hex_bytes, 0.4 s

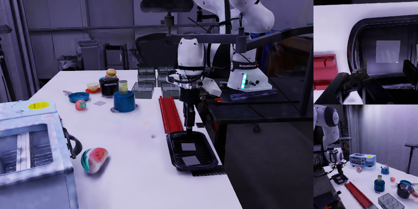R 116 461 882, 1 100 -2, 2 -2 -100, 61. Camera 534, 0 38 92, 100 0 0

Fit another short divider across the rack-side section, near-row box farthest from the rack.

8008229C47FF7FA8084D6
